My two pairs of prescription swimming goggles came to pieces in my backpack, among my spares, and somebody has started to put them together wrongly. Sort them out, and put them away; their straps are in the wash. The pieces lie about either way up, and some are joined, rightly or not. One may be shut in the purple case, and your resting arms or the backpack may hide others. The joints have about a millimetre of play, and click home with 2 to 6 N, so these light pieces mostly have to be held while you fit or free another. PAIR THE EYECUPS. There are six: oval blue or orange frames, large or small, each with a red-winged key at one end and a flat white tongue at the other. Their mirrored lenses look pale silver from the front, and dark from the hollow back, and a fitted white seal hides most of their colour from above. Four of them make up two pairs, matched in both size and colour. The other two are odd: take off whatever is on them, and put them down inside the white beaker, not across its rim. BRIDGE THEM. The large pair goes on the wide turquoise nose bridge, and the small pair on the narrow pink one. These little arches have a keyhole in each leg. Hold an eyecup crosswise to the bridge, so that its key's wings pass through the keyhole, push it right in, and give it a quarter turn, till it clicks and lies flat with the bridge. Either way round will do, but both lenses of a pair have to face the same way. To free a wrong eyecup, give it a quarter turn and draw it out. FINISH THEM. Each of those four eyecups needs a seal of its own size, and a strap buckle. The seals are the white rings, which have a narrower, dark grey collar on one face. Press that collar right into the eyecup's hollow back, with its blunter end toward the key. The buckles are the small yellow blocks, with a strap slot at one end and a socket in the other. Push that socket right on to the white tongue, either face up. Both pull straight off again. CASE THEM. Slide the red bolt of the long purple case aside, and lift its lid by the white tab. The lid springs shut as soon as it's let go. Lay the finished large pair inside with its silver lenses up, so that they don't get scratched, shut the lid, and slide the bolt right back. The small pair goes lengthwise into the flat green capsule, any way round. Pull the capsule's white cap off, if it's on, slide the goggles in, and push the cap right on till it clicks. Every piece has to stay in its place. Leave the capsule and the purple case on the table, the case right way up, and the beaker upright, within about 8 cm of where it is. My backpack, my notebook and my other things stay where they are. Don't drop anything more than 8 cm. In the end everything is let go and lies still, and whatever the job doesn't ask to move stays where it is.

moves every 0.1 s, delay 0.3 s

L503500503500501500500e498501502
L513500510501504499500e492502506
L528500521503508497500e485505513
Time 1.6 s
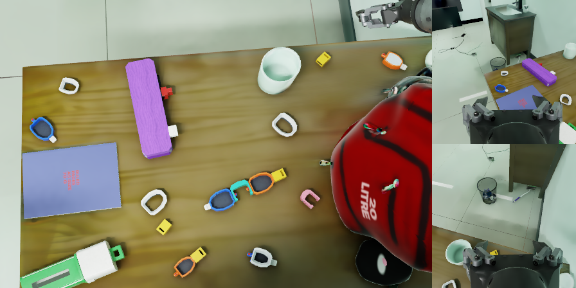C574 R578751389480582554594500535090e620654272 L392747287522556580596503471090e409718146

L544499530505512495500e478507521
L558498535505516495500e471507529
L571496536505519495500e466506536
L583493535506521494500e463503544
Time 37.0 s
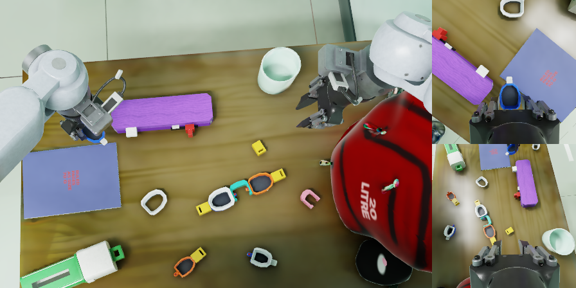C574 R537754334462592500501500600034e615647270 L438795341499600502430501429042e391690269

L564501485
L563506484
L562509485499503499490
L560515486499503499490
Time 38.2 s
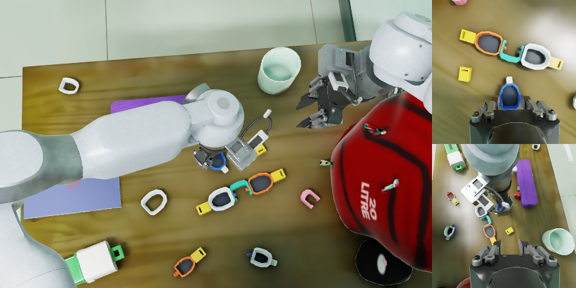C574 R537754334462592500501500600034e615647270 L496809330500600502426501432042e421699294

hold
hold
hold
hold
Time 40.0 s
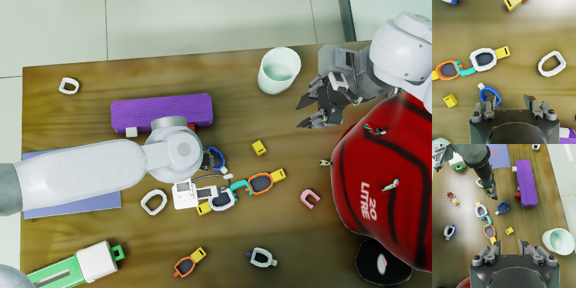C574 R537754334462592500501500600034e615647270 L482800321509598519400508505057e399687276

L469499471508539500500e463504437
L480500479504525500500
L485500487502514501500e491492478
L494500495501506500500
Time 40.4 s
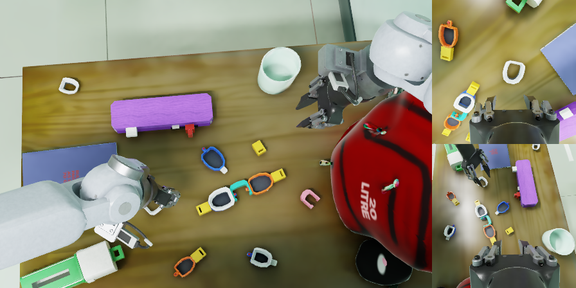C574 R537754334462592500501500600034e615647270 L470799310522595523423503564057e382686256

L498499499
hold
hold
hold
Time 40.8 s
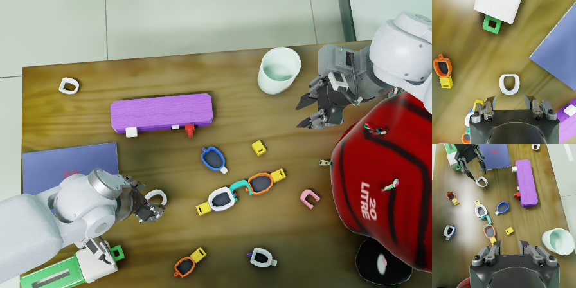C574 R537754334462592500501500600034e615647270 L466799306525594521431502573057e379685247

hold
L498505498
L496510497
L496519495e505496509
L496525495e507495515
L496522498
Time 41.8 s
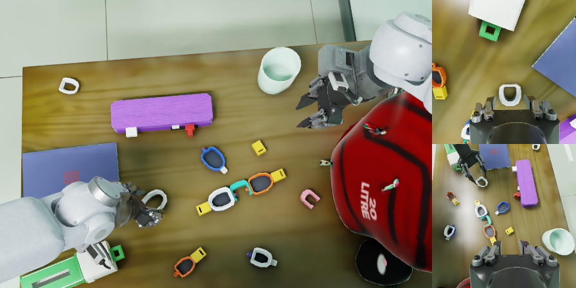C574 R537754334462592500501500600034e615647270 L465809306525594522431501573057e381684252

hold
hold
hold
hold
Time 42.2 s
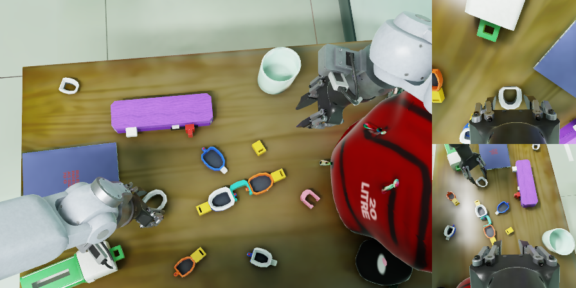C574 R537754334462592500501500600034e615647270 L465810305525594522432501573057e382683255

L500500501500500500460
L500500500500500500460
L501500500500500500460
L501500500500500500460
L500500500500500500460
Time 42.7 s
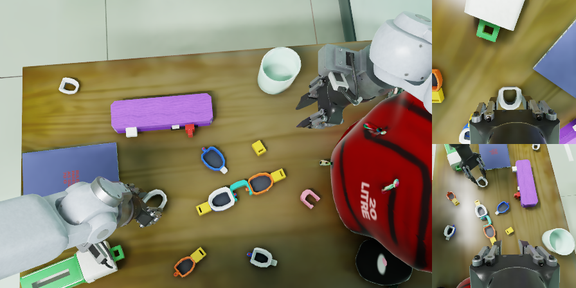C574 R537754334462592500501500600034e615647270 L465810306525594522432501573045e382683255

L500500500500500500460
hold
hold
hold
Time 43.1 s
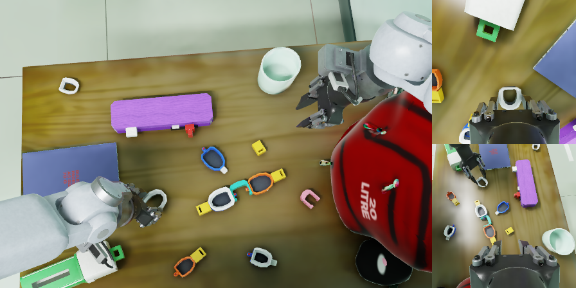C574 R537754334462592500501500600034e615647270 L465810306525594522432501573045e382682255

hold
L500492500
L501485500
L509479503500508500490
L516476506500517500490e512474511
L525484514502530500490e527469531
L531494518502539501490
L533500519501542502490
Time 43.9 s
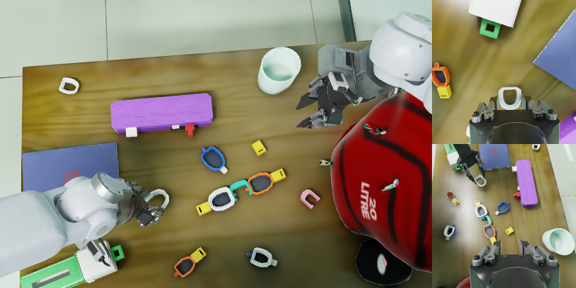C574 R537754334462592500501500600034e615647270 L469803306528594517441503581045e386678258

L535500522501543501490
L536501522500543501490
L536501523501543501490
L537501523502543500490e555510537
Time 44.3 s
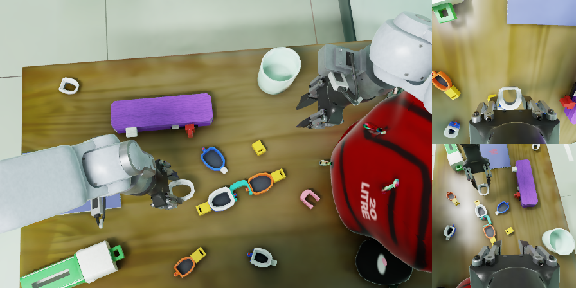C574 R537754334462592500501500600034e615647270 L484801311533594499499502600045e402669274

L536501522501542500490e554516533
L529501518501531500490
L522501516501521500490
L509501508500510501490
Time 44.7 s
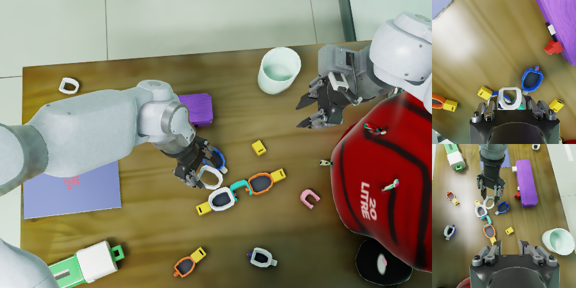C574 R537754334462592500501500600034e615647270 L498801317526594479560502580045e423670290

L504501504e498510502
Le492508500
hold
hold
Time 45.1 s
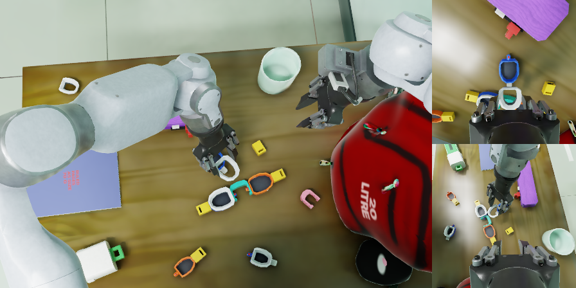C574 R537754334462592500501500600034e615647270 L503801321520595475574502567045e433674295

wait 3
L496501504
L493502508
L487505515
L482508519
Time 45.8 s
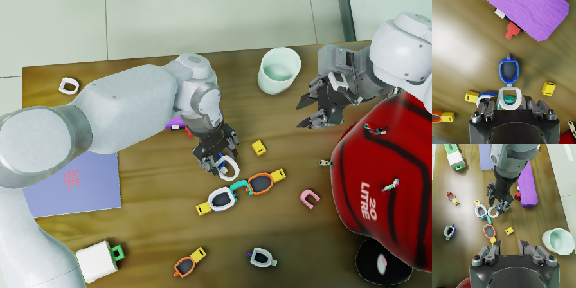C574 R537754334462592500501500600034e615647270 L503801321521595475574501567045e432676295

L484510517e491516501
L489510512e492516501
L498508505
L500506502
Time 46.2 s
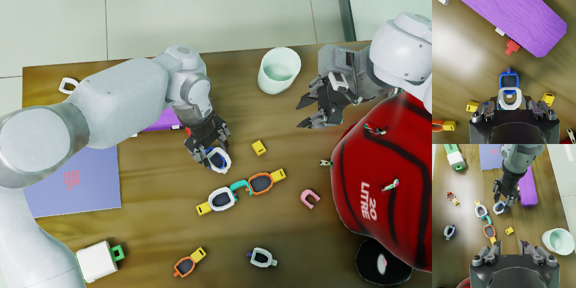C574 R537754334462592500501500600034e615647270 L497804327520595475574502567045e431679296

L501507500
L501508500
L500507499
L499506499e495509500
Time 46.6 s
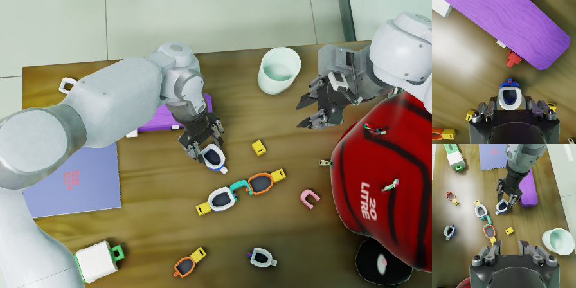C574 R537754334462592500501500600034e615647270 L496807329521595475573501568045e429683296

L500503499e495508499
L500503499
L500503499
L500503499
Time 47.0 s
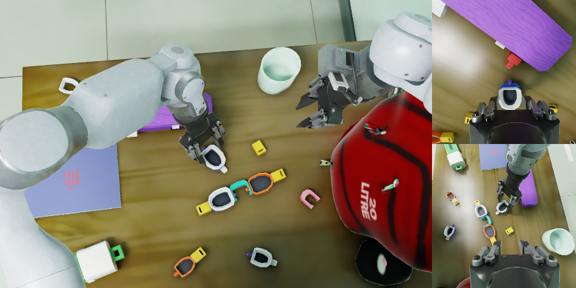C574 R537754334462592500501500600034e615647270 L497808329521595475574501567045e429684296

L500503499
L500503499
L500503499
L500503499
L500503499
L500503499
L500503499
L500503499
L500503499
L500503499
L500503499
L500502499
L500501499
hold
L500500499
L500500499500500500514
L500500499500500500510
L500500499500500500508
hold
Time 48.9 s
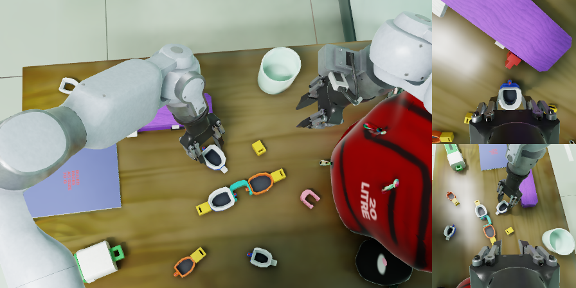C574 R537754334462592500501500600034e615647270 L497808329521595475574501568046e429685296

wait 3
L498494502
L496487504
L497477504498492499500
L499472503496483499500e480492491
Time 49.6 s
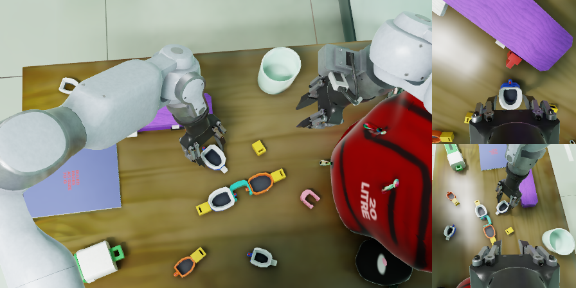C574 R537754334462592500501500600034e615647270 L496808329521595475574502568054e427684295

L500477500493470499500e472496487
L505483494491460498500
L504488490488457499464
L505488489486457499464
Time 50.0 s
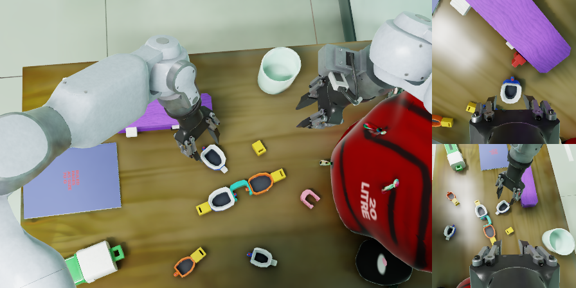C574 R537754334462592500501500600034e615647270 L495799330528593476554506584054e421682292

L506489490484457499474
L506491488482457498492
L506493488481457499500
L505494488480458499500
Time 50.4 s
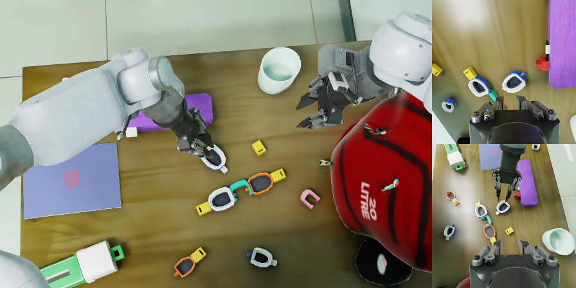C574 R537754334462592500501500600034e615647270 L497794328543588482491524597019e408684284

L507495487479459500500e485501487
L506497488477459501500e494488492
L503499489476456503500
L501501489474453504500
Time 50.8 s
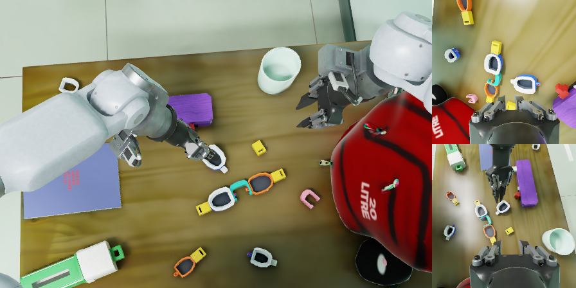C574 R537754334462592500501500600034e615647270 L499792325554583489439548563019e398688277

L501504486472451505500e500484497
L501506485471450507500e501487499
L500508484472450508500
L503508483474452508500
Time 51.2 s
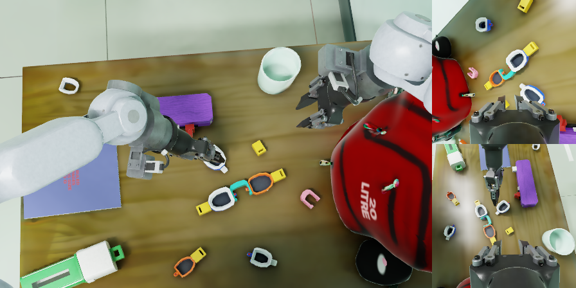C574 R537754334462592500501500600034e615647270 L501791323557582496418557503019e397685275

L504508486479458508500
L505508489481459507500e504513506
L506509489483459507500e504519507
L506511488484458508500
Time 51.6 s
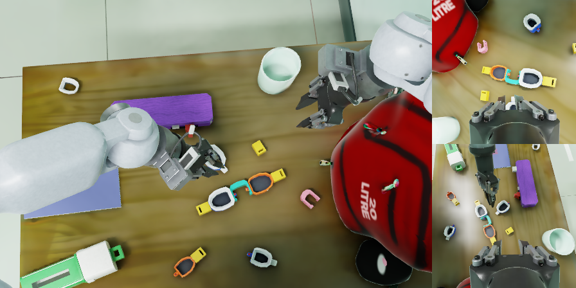C574 R537754334462592500501500600034e615647270 L501795319548588503439536430019e398683276

L507511489486457508500
L508511489488457508500
L504511490491464508500e555449528
L496511496492463511500e555454525
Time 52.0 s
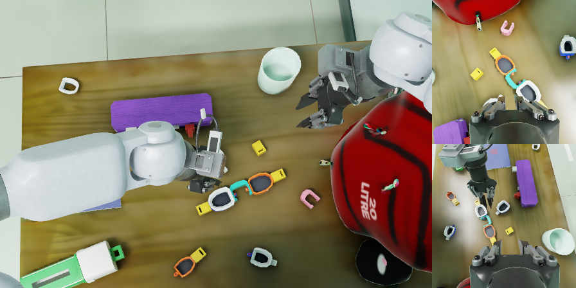C574 R537754334462592500501500600034e615647270 L502799315534594509495511401019e403685280

L492510498494472510500e542468516
L493506500497483507500e530477510
L496502503500496503500
L497501503
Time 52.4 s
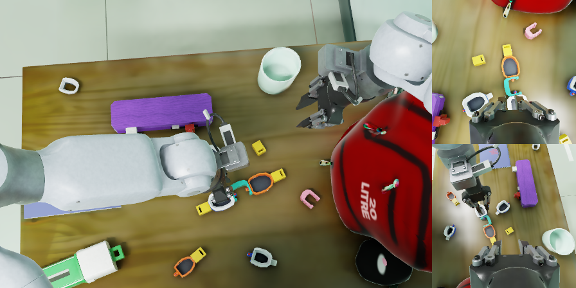C574 R537754334462592500501500600034e615647270 L504803311523597509537500407019e415677288

L499500502
hold
hold
hold
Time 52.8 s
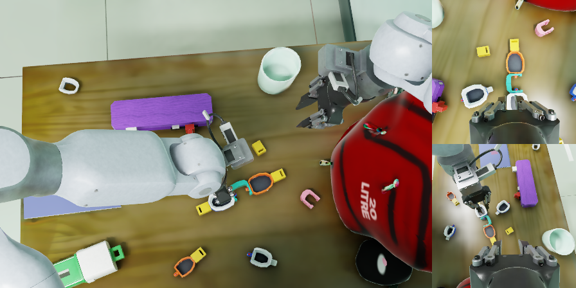C574 R537754334462592500501500600034e615647270 L503803312520597510540501408019e421673290

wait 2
L504503502
L509506504
L515512505e528495510
L518516507e535494512
L509516507
L504515504
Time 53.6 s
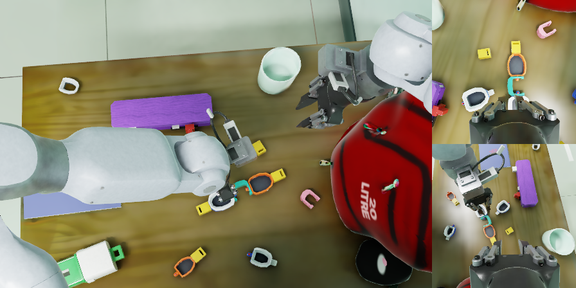C574 R537754334462592500501500600034e615647270 L507805313521597510540500408019e425673292

L501510500e511499503
L500504499e509495501
hold
hold
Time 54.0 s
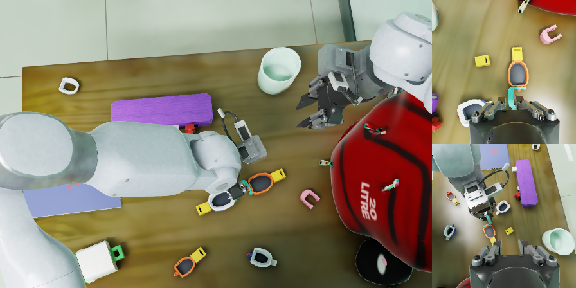C574 R537754334462592500501500600034e615647270 L510811315520597510540501408019e433673295

hold
hold
L501500500500500500481
L500500500500500500481
L500500500500500500490
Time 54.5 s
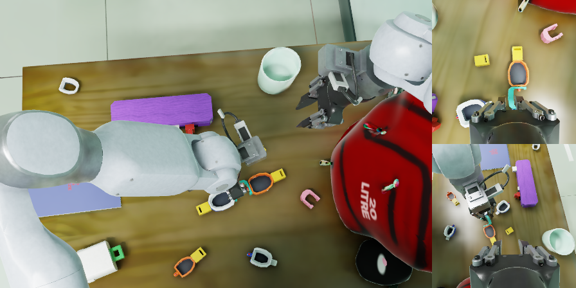C574 R537754334462592500501500600034e615647270 L510811315520598510540501408019e435672295

L500500500500500500490
L500500500500500500490
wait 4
L500493500
L500485500
L496473503501501497490
L491465505502502494490e481467481
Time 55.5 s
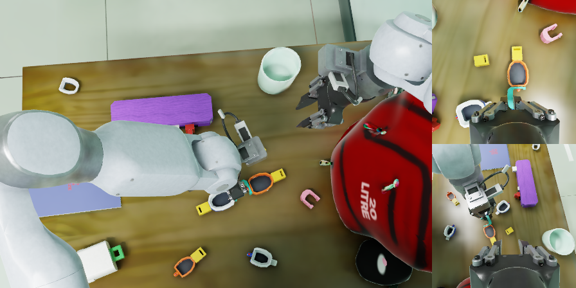C574 R537754334462592500501500600034e615647270 L510810315520598510540501408011e434670294

L479465510504502489490e464468472
Re494494500 L469470513506503485490
R492501498500497499500e488492504 L462475513506503484490
R485502498501495498500 L463475512505503483490
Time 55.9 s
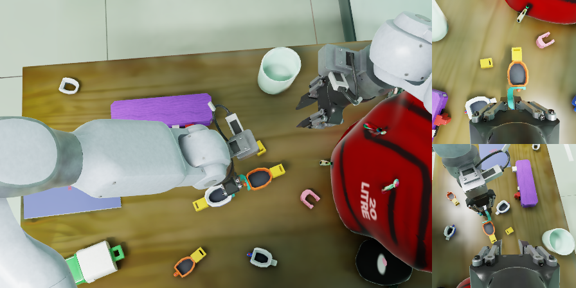C574 R537754334462592500501500600034e614646271 L507798317530595512537501407011e424663287

R465504493500490498500 L464475513505503483490
R451507489500485498500 L464477514506502484490
R446509487500484498500 L472483513504501488490e463515467
R449511488500485498500 L480489510502501492490e476514478
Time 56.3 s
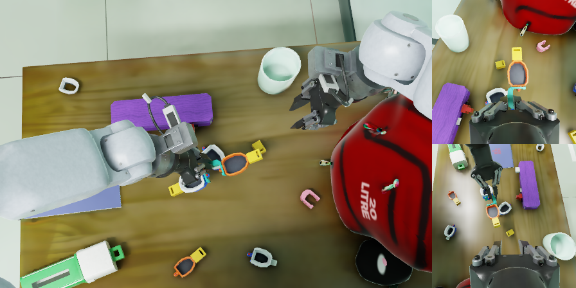C574 R530755333464593498494500600034e608644274 L493787322553583517531500405011e403661271

R462514492500489498500 L492493506502500496490
R474516495500494499500 L497498503
R488512498
R495506498
